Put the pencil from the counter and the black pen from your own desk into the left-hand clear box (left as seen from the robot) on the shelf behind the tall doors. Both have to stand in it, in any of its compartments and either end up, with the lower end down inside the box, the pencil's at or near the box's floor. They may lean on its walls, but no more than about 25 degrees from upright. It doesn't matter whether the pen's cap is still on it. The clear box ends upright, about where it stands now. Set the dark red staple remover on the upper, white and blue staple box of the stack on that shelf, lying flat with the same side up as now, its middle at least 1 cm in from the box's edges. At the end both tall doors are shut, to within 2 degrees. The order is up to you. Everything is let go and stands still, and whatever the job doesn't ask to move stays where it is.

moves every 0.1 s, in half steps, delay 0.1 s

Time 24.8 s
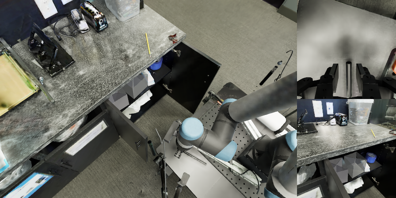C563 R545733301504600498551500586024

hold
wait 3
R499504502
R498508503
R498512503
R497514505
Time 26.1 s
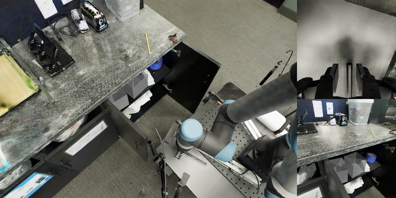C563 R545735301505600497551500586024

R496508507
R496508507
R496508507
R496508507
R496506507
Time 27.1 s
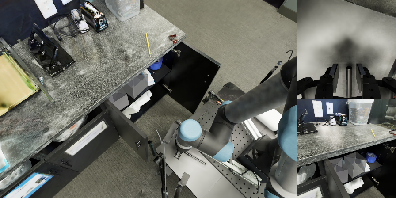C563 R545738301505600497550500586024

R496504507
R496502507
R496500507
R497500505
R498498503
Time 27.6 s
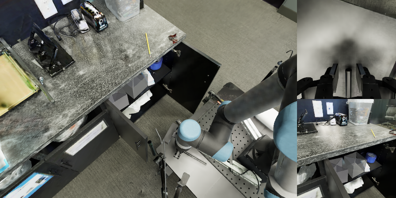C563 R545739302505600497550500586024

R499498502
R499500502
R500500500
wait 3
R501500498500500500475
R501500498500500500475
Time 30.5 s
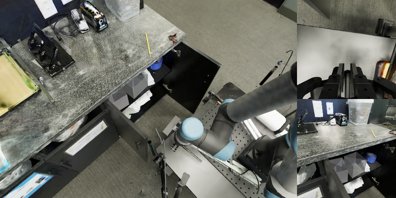C563 R541730311498599511567493574009

R460330639557592553491
R468340621548582552491
R479372592537564543491
R487410564523542531491
R492444540514526520491
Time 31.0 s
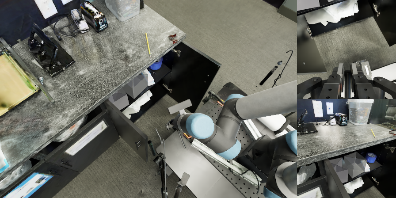C563 R535708330486590541593497538009

R494468525507514511491
R496484514503508507491
R497490510
R498494508
R498494508
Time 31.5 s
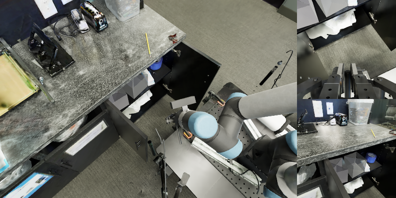C563 R535703333484588546595502530009

R497496505
R498498503
hold
hold
hold
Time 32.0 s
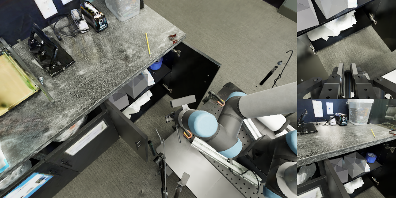C563 R534703334484587546596502529009

hold
R494502506500502500491
R473506526504510505491
R443510554506522513491
R409520592510536522491
R378534627512552533491
R355554657513564543491
R340580681515576552491
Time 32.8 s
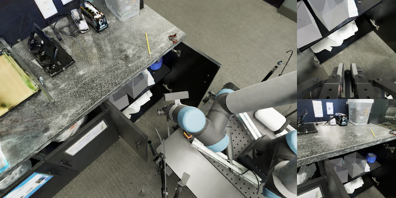C563 R524704344483584552598510516009

R375570644513560543491
R377592652515564549491
R383616654516568554491
R387644663516574562491
R397668665517578569491
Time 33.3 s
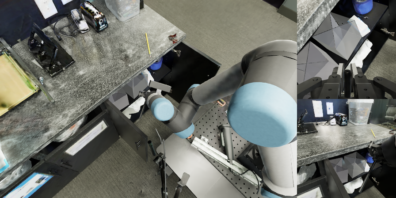C563 R503716368483575564592535484009

R416682653517578571491
R439684634517572569491
R462672608515562563491
R480650584513552552491
R493616557509538538491
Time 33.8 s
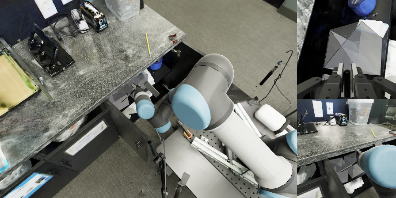C563 R491741390486563576563565458009

R500578535506524525491
R503548518503514514491
R504526509500506507491
R502514504
R502510501
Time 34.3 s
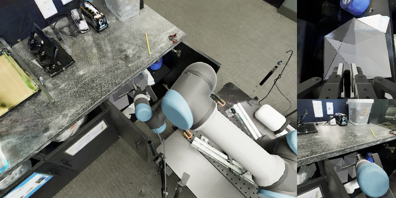C563 R490752396487559580547574453009

R503508499
R503506499
R501504498
hold
hold
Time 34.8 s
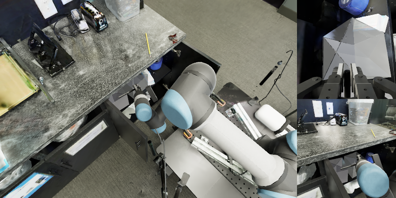C563 R490753396487559580547575453009

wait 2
R490500508511490502491
R481500516519482507491
R480500518522480506491
R473498521528476508491
R468498522533472508491
R467498520530474509491
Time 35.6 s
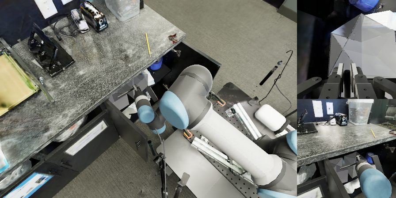C563 R488753398479552583548579463009

R464498518532474505491
R458498514534474502491
R459500513533476499491
R457500509535474493491
R455500505537474490491
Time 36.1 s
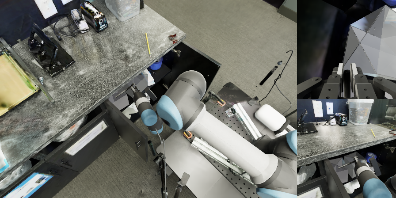C563 R482753400466537587550585483009

R458500503533478488491
R456500499535476484491
R455500496538476481491
R462500493532478482491
R459502491535476481491
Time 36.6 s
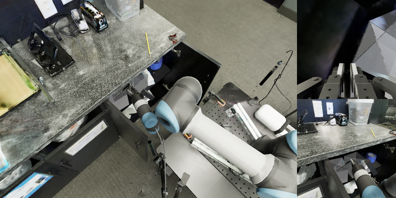C563 R476754401457524587557582505009

R458504488537474478491
R464502490529478483491
R462504489531476479491
R462506489534472479491
R470506491528478482491
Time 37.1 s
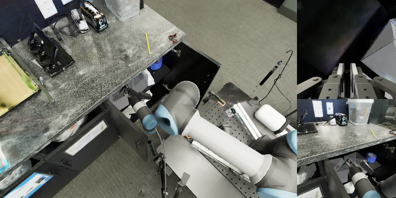C563 R470754399449514585563573526009

R466508491530474481491
R464510490532472478491
R472508492525476482491
R467510492527474479491
R466512491528472477491
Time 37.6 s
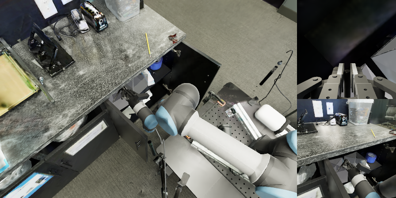C563 R465756398438508578565561545009

R472512492523476481491
R470514491525474478491
R467518492526472476491
R472516492524474480491
R469518493522474479491
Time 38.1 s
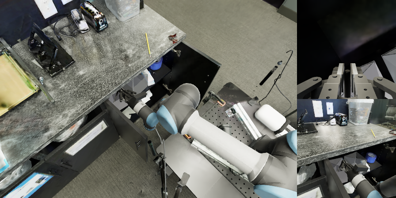C563 R460758396429506570564546561009

R469520493521476478491
R469520493521476478491
R475518494517482480491
R477518495516484482491
R479518496513486482491
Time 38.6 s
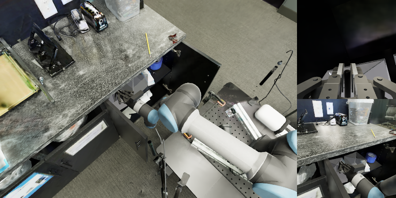C563 R456761395421507561560532573009

R480518497512486484491
R482516499512488484491
R483516497509488485491
R485514498509490485491
R488510500506492490491
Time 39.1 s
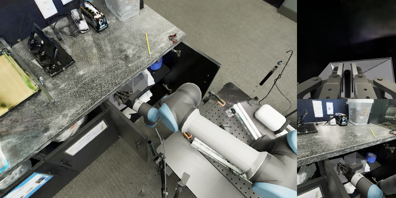C563 R453764394418511556557522579009

R488510500506494490491
R490508501505494491491
R490508501505496491491
R490508501505496491491
R492508502505496491491
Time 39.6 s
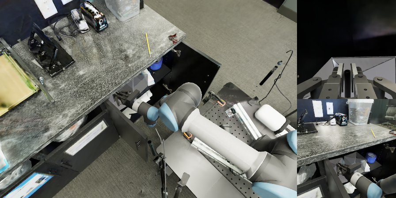C563 R451765394417513554555517582009

R493508500504496493491
R493508500504496493491
R493506500505496496491
R493506500505498496491
R493506500503498495491
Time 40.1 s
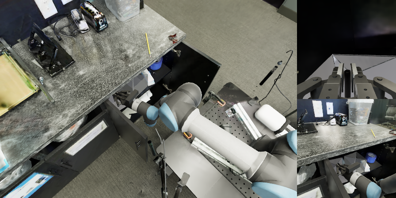C563 R450767394416515552554513583009

R495506501503498495491
R493506500504498493491
R494506499504496493491
R494504499504496493491
R492504498503496495491
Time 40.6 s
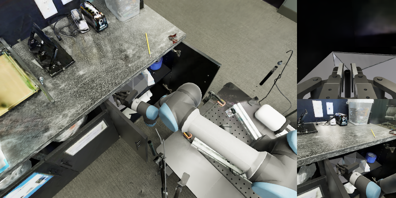C563 R450768394416517552554510584009

R491504499503498495491
R493502500
R495500501
R496500500
R496498500
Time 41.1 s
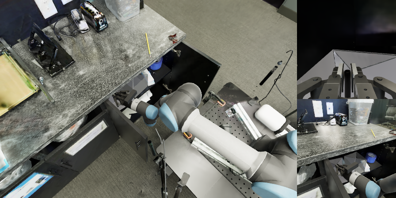C563 R449769394416518551553508585009

R497498498
hold
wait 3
R500498500500498500520
R500498500500498500520
R500498500500498500520
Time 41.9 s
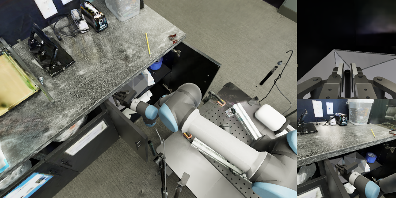C563 R448769394416518551553507585009

R501498503500500500520
R502498504500500500514
R501498505
R502498504
hold
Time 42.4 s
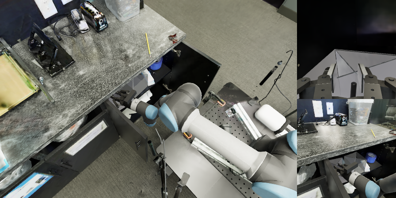C563 R448769394415519550552507585029

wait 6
R505492496
R512482491
R519474488
R523468486
R524466487
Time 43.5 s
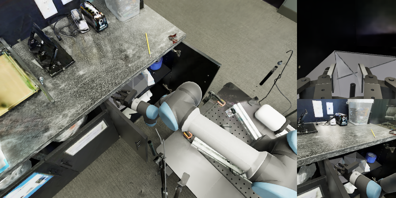C563 R450767393416518550552507585029

R518474490
R511482493
R507490497
R504496498
hold
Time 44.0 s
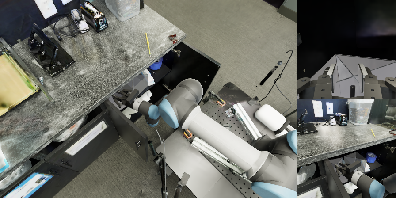C563 R452763392416518550552507585029

hold
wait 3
R498498503498502499500
R502490508492510498500
R505480515483520494500
R516466519472532488500
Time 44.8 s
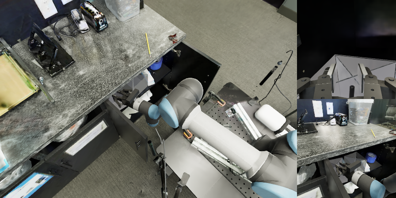C563 R453763392416519551553508584029

R529452518461546483500
R552438511457558478500
R581422498456570473500
R613408480458578470500
R647392458464582466500
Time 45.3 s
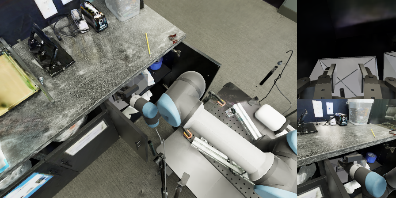C563 R458755395433537565573517566029

R677378439472584464500
R700366425484582465500
R713360416493578465500
R666390430499556474500
R661392432504550474500
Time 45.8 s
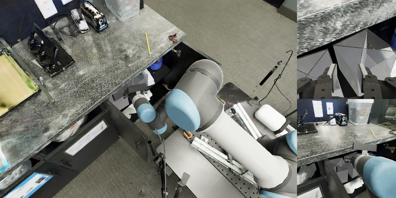C563 R484737388473556579596509527029

R647398435509542477500
R633406438510536480500
R608424449509528485500
R574448463507518488500
R542468477504510493500
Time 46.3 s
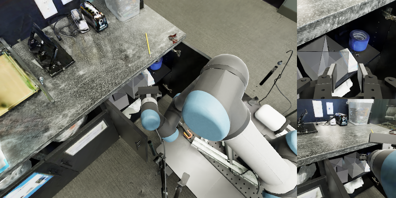C563 R505722379497555584600497505029

R523484486502506497500
R510492492
R504496493
R500500496
R499500495
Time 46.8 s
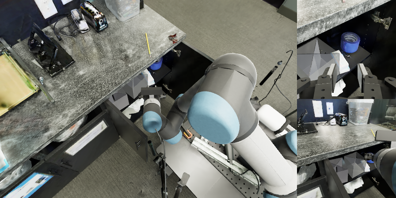C563 R510719377501553585600495501029

hold
hold
hold
hold
hold
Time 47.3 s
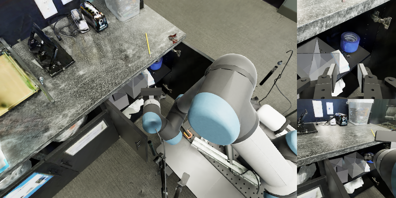C563 R510719376502553585600495501029

hold
R499500506499500502500
R493496515497504510500
R486490527494510522500
R480482544487518537500
R472472561483528551500
R468462576479536565500
R466452587476544574500
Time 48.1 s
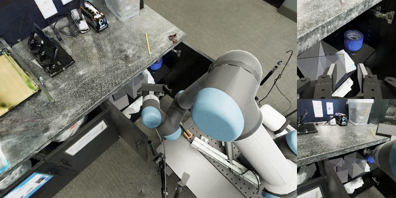C563 R507718380499557582600508495029

R465442596472550581500
R467434600469554586500
R472426600468558588500
R477422599467558585500
R483420593467558581500
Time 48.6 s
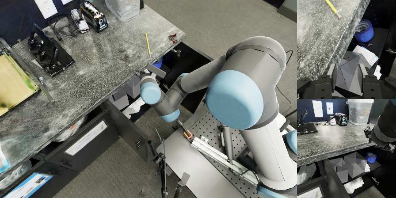C563 R502709394493567574583544467029

R487420586469554575500
R492426575472550565500
R498436562477542554500
R500452547482532541500
R502468532489520526500
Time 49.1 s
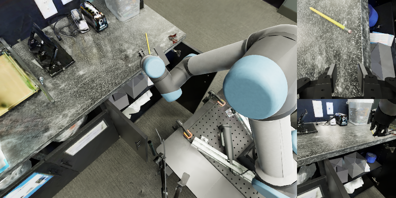C563 R500699405486574565551562440029

R502480520493512515500
R502488513498506508500
R502492508
R500494507
R501496505
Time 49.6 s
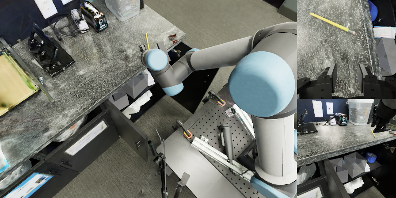C563 R500696408484575564541564435029

R501496505
R500498504
hold
hold
hold
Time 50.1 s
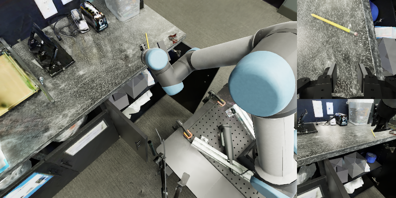C563 R500695408483575564540564435029

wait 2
R501502498497502501500
R501504503496504502500
R500508507493510507500
R499510513490518513500
R497514520485526517500
R499518525482534522500
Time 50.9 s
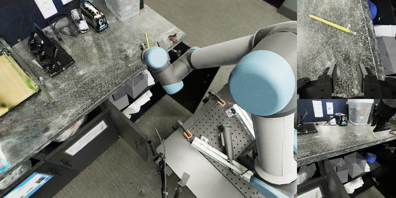C563 R500696409484576563536564432029

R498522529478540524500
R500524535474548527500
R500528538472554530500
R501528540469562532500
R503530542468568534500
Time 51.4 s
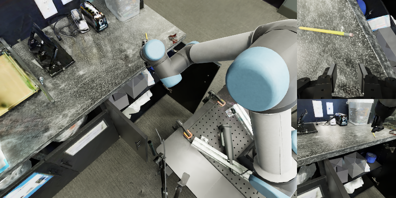C563 R499698414486581557512558420029

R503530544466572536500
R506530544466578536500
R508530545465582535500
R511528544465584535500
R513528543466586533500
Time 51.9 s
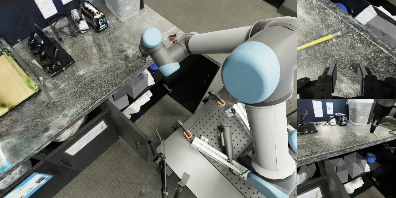C563 R500702420490588547469542415029

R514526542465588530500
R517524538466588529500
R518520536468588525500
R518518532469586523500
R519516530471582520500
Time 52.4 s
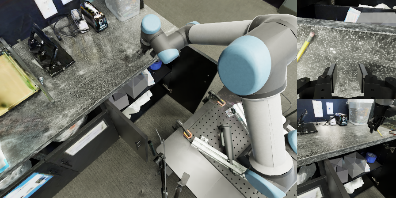C563 R502705427494594534429520433029

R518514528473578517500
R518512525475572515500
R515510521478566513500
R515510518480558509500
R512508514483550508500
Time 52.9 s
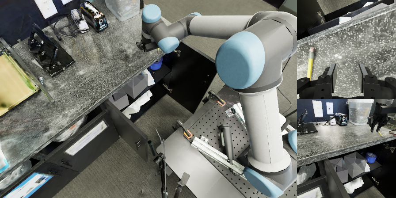C563 R504706431496597523407505465029

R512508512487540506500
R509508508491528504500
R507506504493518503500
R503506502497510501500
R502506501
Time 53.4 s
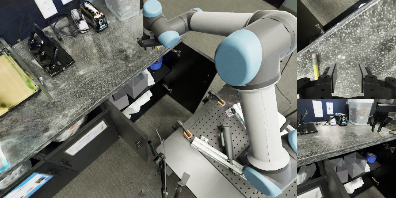C563 R506707433497598518401500483029

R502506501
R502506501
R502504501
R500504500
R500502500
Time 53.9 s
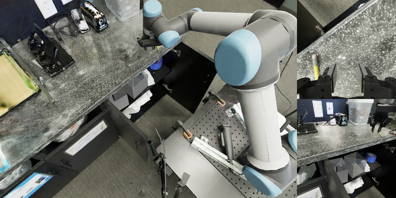C563 R506707433497598517401500485029

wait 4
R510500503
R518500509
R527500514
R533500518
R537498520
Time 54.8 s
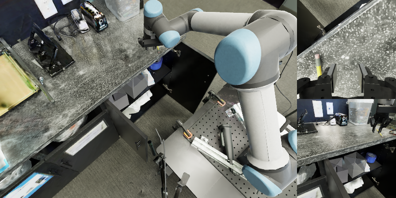C563 R507708434498599517401501485029

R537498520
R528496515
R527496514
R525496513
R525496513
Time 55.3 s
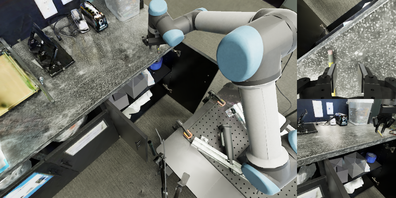C563 R512708436498599517401501485029

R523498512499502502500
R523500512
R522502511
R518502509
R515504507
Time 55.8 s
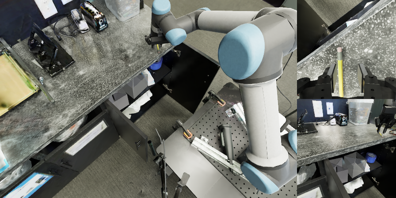C563 R516709438498599517401500486029

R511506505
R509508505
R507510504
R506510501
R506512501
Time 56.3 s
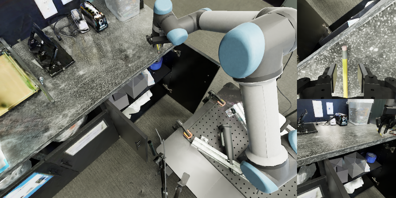C563 R517710439498599517401500486029

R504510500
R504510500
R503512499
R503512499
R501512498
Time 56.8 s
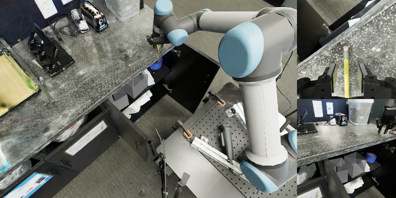C563 R518711440498599517401500486029

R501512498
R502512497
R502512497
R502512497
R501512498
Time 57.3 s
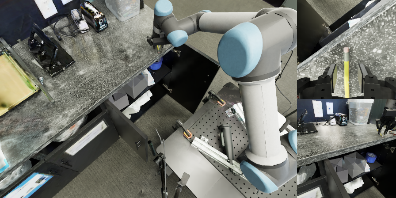C563 R518712440498599517401500486029

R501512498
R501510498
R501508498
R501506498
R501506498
